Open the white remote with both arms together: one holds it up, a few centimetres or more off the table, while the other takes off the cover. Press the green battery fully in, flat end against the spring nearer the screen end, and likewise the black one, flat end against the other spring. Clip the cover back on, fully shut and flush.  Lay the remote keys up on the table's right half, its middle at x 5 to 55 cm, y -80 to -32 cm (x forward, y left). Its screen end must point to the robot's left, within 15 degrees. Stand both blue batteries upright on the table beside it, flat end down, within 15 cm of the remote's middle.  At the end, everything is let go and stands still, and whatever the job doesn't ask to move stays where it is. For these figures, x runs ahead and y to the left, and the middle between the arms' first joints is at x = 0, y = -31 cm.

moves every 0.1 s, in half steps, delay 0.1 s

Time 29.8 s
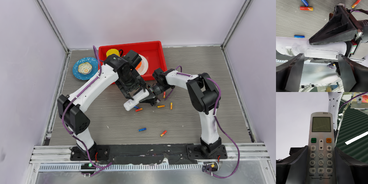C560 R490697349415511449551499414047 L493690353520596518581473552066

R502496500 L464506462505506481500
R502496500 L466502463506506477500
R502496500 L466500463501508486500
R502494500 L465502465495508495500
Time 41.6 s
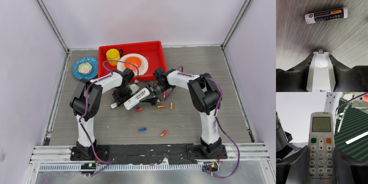C560 R491696349414510450550500413047 L461738363497600499551501414026

L495496486493500502490
L495496488
L496496491
L496496491
L498496493
L499496498
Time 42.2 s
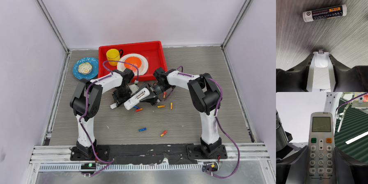C560 R491696349414510450550500413047 L460738362496600498551500414026

hold
L501498502
L503498505
L503498505
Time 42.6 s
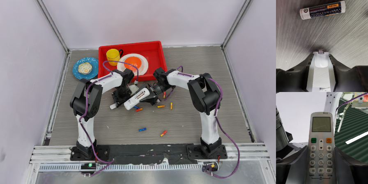C560 R491696349414510450550500413047 L460738361496600497551499414026

L503498505
L503498505
L503498505
L503498505
L501498504
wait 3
R508488510 L500506502
R518476519500504500490 L501514502
R541462516498510500490 L500514502
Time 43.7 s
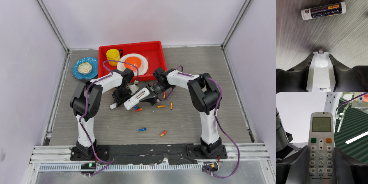C560 R491695350414510450550500414047 L460738361496600497551500414026

R568454508497514497490 L500512502
R568454500497514497490 L500508500
R578448486498514500490 L500506500502500500514
R582446475501512502490 L498506500502500500512
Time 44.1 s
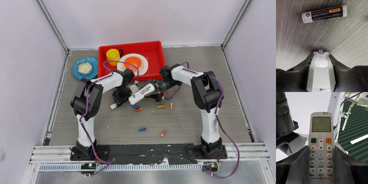C560 R498692355411510456544498410047 L460739362496600497551500414027

R567458469500508500490 L499506498502500500510
R546472472 L499486496
R521480472 L498466493
R509482471 L502456499498510500490
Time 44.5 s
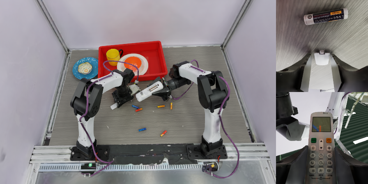C560 R507688355408509462538499408047 L460739362496600498551500414038

R506484475 L511448507500518500490
R505486479 L523446522503534497493
R501492486 L531452526501546496500
R499500494 L533460525499554498500
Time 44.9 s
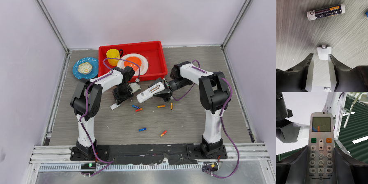C560 R508685352408509461539500408047 L461734365497600498545500411028

R498506500 L535468525498560500500
R498508501 L534480523496560501500
R500506502 L534486523496562501500
R499506504 L535486525496562501500
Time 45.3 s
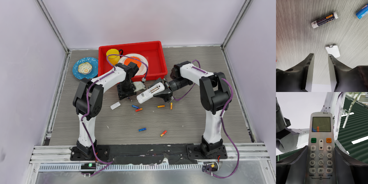C560 R508685351409510461540500408047 L466730370498600501520501402028

R499504504 L537484527496562501500
R499504504 L537484527498562501500
R499504504 L537486527498562501500
R499504504 L537488526498562501500
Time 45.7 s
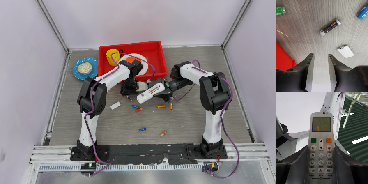C560 R508685351409510461540500408047 L471728376499600501493501400028

R499504504 L539488526498562501500
R499504504 L539490526498564501500
R499504504 L539490524497564503500
R500504502 L539492524497564503500
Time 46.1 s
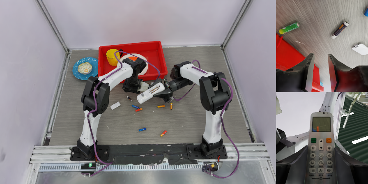C560 R508685351409510461540499408047 L476727381500600502466502406028

R500504502 L539494524497564503500
R500504502 L538496522497560503500
L533496518497556503500
L530498513497548503500
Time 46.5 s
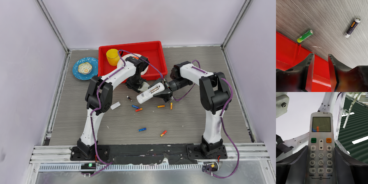C560 R508685351409510461540499408047 L481727387500600503442502419028

L523500508497540503500
L521502505497534503500
L520504503497530503500
L520504503498526501500
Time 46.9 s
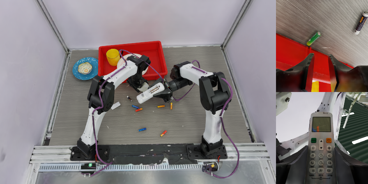C560 R508686351409510461540499408047 L484728390500600503428502430028

L520506503498526501500
L518504502498522501500
L516500500498516501500
L513498497498510501500
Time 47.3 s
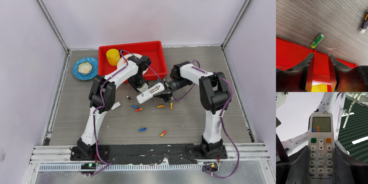C560 R508686351409510461540499408047 L485729391500600502422501438028

L510496494498508501500
L508496492498506501500
L509496490
L508496492
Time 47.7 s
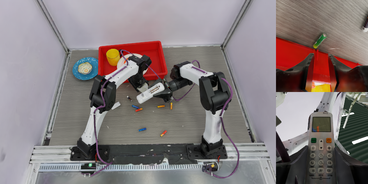C560 R508686351409510461540499408047 L486729392500600502420501440028

L506498493
L501500496
hold
hold
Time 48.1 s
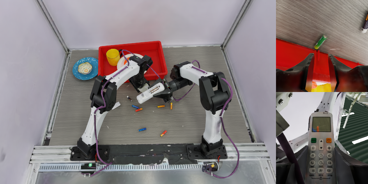C560 R508686351409510461540499408047 L487729391499600502419500441028

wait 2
L494522499513502507500
L493544496527506517500
L493552496525506516500
L506526510527504507500
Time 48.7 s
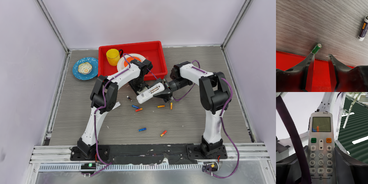C560 R508686351409510461540499408047 L485735388492600503418496443028

L511516521519500497500
L503522519513496497500
L502512517511496497500
L501518515507496498500
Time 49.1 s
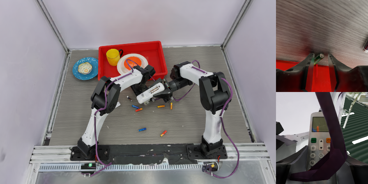C560 R508686351409510461540499408047 L487739389492599511416499446028

L496524507504496499500
L495530505
L495530503
L494530501
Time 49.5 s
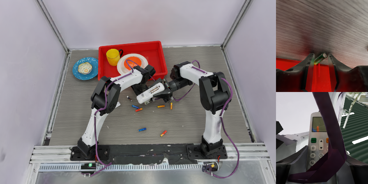C560 R508686351409510461540499408047 L487739390492599513416500446028

L494530501
L494530499
L494528499
L494518499500496500471
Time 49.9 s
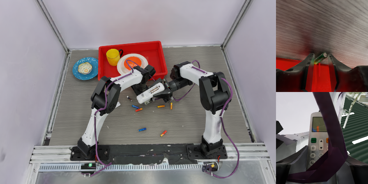C560 R508686351409510461540499408047 L487739390491599514416500446028

L494506499498496500471
L496506499499496498482
L498506500499498496491
L498508500499498496491
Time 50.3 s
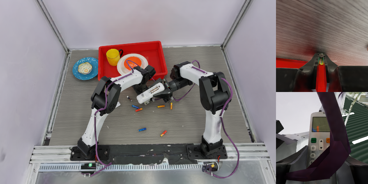C560 R508686351409510461540499408047 L487739390490599514416499445009

L498508500499498496491
L498508500
L498508500
L498508500
L498508500
L498508500
L498508500
R519496513500508500490 L498490500
R541494526500516500490 L498472500
R562492540502526500490 L498460500
R580486551504532501490 L500446502
R576480543506530501490 L501438502
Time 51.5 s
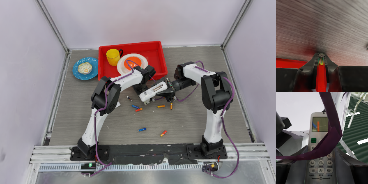C560 R514687356406510468532496405047 L487739390490599513416498445009

R572474542508528500490 L501444504501496494491
R573476538508526500490 L499452504501496494491
R570476536508526500490 L499460504501496494491
R575480537506528499490 L499462504503496495491
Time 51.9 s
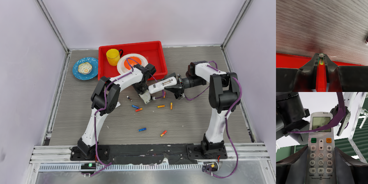C560 R525686364402510484516496401047 L487736390489599512416498445009

R575480537506528499490 L501464506503498495491
R570480534506524499490 L501464506505498495491
R573482537506526499490 L502458500506492491491
R575484539506526499490 L503454495507486489491
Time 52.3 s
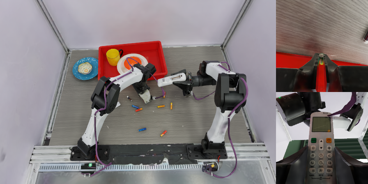C560 R537685371400510499501496400047 L487735389490599511416497445009

R571484540506524499490 L504454491507482487491
R573492545506524499490 L506452483508474485491
R574498549506524499490 L509454473506468483491
R567506545504522501490 L508458469506468485491
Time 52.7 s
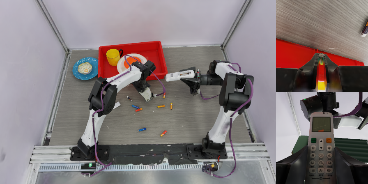C560 R548685376401510512488498401047 L487729389494599514421504439009

R547508534502514500490 L510454461505464481491
R523502522504508501490 L512452451505460481491
R509496515506502499490 L516452444501456478491
R505494512506502499490 L516450442502452476491
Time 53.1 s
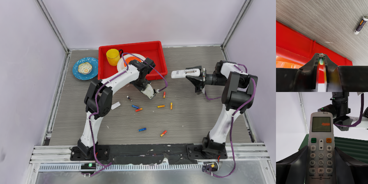C560 R555686380402510519480497402047 L488721386500598518434513426009

R506492510506502499490 L516450442500452473491
R506492510 L514454444498450473491
R504492509 L514454444496450472491
R502494507 L516456444497450470491
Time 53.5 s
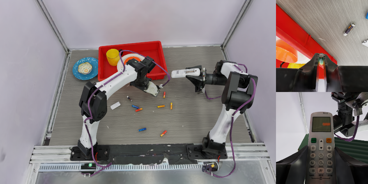C560 R555686381402510520480498402047 L489712379508598520453521414009

R476502504502494500490 L516456442495450472491
R452508505500486500490 L519456441495452470491
R425512502500478500490 L520460445493456471491
R409516500500472500490 L518464451494460474491
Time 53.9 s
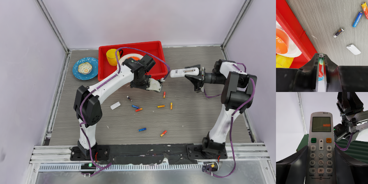C560 R550686381402510515485500401047 L491703371517596523480526406009

R414518499500474502490 L517472457493464478491
R416520498498476501490 L518474459493466478491
R417518492498476501490 L520472460491466477491
R420514491500478502490 L520468462493468478491
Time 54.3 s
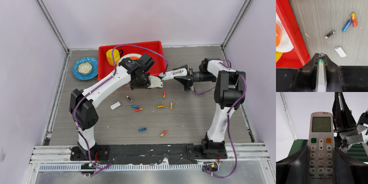C560 R536689380401511499501499400047 L492698366522595523498524403009

R417514488500476502490 L522464462494468476491
R417514484500476502490 L524458463494468474491
R420512482500478502490 L525456465495470472491
R420512474500478502490 L527452465495470472491
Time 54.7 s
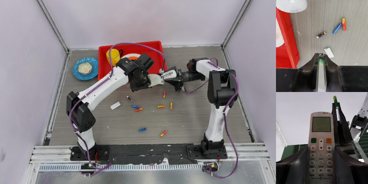C560 R524691377401511487513499401047 L492694362526594523513520403009

R419510470500478502490 L527450465495470472491
R423512469500478502490 L528452468495472472491
R425514463500478502490 L527450467495472472491
R426514459500478502490 L527450467493470471491
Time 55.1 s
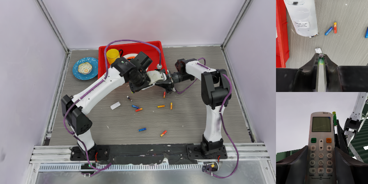C560 R511692372404511475526500403047 L494688357532592524528515405009

R429510460500478502490 L526450469493472471491
R429510452499478504490 L528450468491472471491
R431512446499478504490 L527448467491472471491
R437510445499478504490 L528450468490474473491
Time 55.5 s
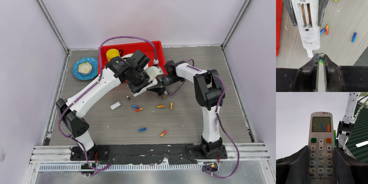C560 R498694364408511461539500408047 L495681352538589526544507411009

R455510442497482503490 L524462477493482478491
R474510444498486501490 L522476485497488485491
R487508452498490501490 L520488493498494489491
R494504455498492501490 L519492497500498492491
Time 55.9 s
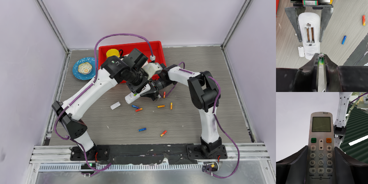C560 R492696356412511454546499411047 L496677350541587526551501414009

R495498460501494504490 L519492498502500492491
R497492462503494505490 L520490501504500493491
R499486469502494507490 L518490502504500493491
R501476480506496508490 L517496508504500493491
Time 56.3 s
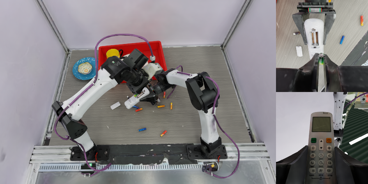C560 R491699352414511451549496413047 L496677349542587525552500415009

R502476484506498508490 L513502515503500495491
R503476488504498507490 L508510518
R503476488504498507490 L504516517
R503476486504498507490 L501516515
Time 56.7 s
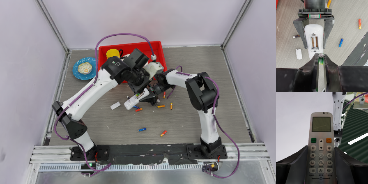C560 R491699351414511450550496413047 L499676350545585527552499414009

R503476488504498507490 L500518510
R502476490504498507490 L496520509
R502480490503500505490 L496520509
R501490494 L494520507
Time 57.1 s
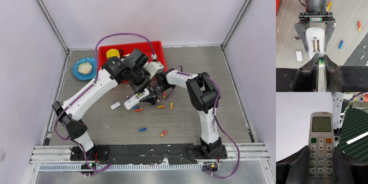C560 R491697350414510450550499414047 L499676350546585527551499414009

L494520507
R498506501 L494516507
R497510503 L496510507
R500510502 L499504506
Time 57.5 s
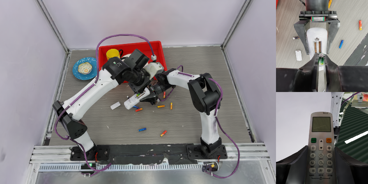C560 R491695349414509450550501413047 L499678350545586526552499415009

R500508502 L499504504
R500506500 L500504502
R500506500 L500504500
R500506500 L500504500
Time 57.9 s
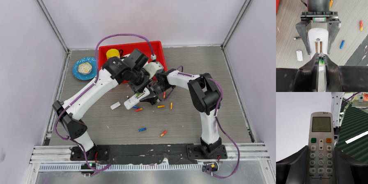C560 R491695349414509450550500413047 L498678351545585527552500414009

R500504500 L500504500
L500504500
L500504500
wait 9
L503512503
L507524506
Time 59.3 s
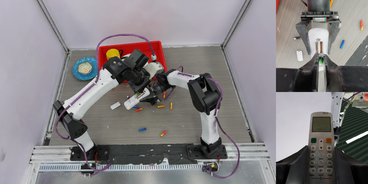C560 R491695349414509450550499413047 L498678351544586526552500414009

L510528509
L514522512
L514514512505500495491
L514512512505500495491
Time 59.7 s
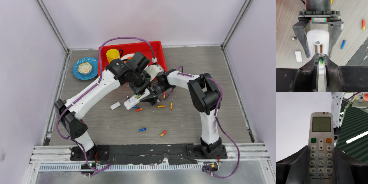C560 R491695349414509450550499413047 L499684351543587525552499414009

L510512509
L510504509505500495491
L507500506505500495491
L503500503
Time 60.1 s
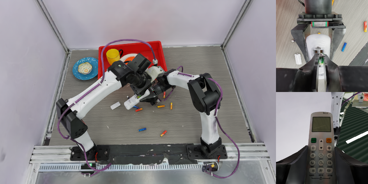C560 R491695349414509450550499413047 L500687352543587525552499414009

L502496500
L502490500505500497491
L501486502505500497491
R500496502 L501486502505500495491
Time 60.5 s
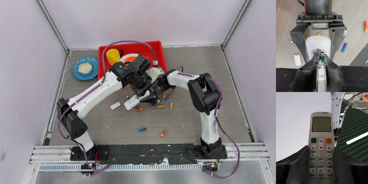C560 R491696349414510450550499413047 L500688352543587525551499414009

R500496502 L501486502505500495491
R500496502 L501486502505500495491
R500496502 L501486502505500497491
R500496502 L501486502505500497491
R500496502 L500488502
L498488501
L498490500
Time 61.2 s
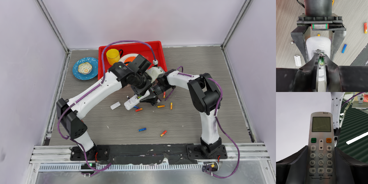C560 R491696349414510450550499413047 L501687352544586526551499414009

L498494500
hold
hold
hold
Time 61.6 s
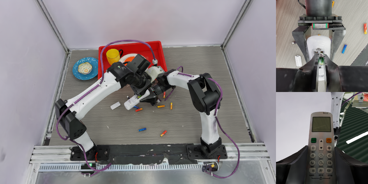C560 R491696349414509450550499413047 L500687352545585527551500414009

L498500500500500500514
L500500500500500500507
L500500500500500500506
hold
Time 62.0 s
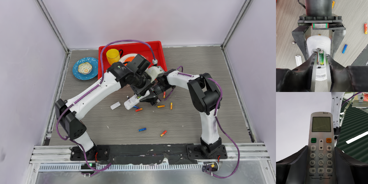C560 R491696349414509450550499413047 L500687353545585527551500414018

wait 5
L495486495
L489470493
L495468495507500487500
L500472498514500477500
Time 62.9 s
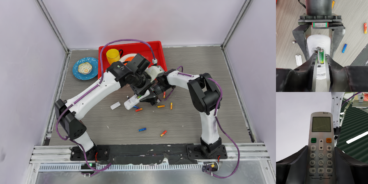C560 R491696349414509450550499413047 L500685352545585527551500414016

L506482501519500465500
L515486508523500458500
L526486519524500454500
L534484523526502451500
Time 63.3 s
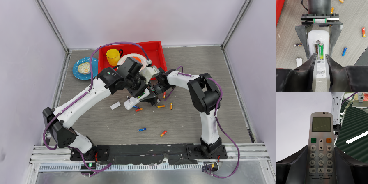C560 R491696349414509450550499413047 L498682351555576535552502414016

L537480524527502449500
L538478522527502447500
L538472522527502447500
L540468522526502445500
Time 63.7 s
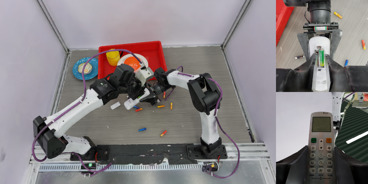C560 R491696349414509450550499413047 L500683352568559543551503414016

L536480521519502457490
L532494520511502470490
L529506517505502479494
L523520514501502486500
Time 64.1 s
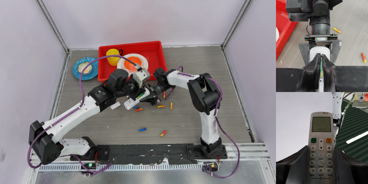C560 R491696349414509450550499413047 L503681354577543547551503414004

L517524508498500489500
L513520507498500493500
L504524501495500495500
L495534495495500495500
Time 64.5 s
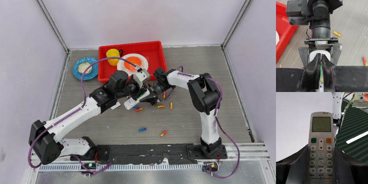C560 R491696349414509450550499413047 L504682355578540548551503414004

L488544489495500497500
L481544485495500495500
L486532488495502495500
L484540488492502498500
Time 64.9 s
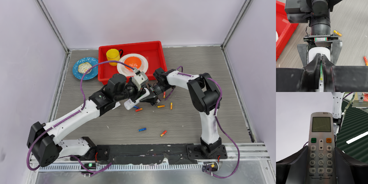C560 R491696349414510450550499413047 L502685354579537549551503414004

L484546488489500502500
L483552486489500503500
L485552486488500505500
L483556486486500507500
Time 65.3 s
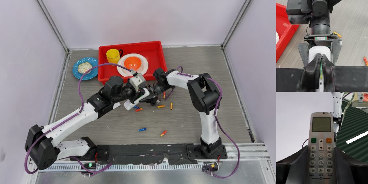C560 R491696349414510450550499414047 L501685353581533549551504414004

L481562485485500509500
L479566485484500508500
L478570482483500510500
L477572484483498512500
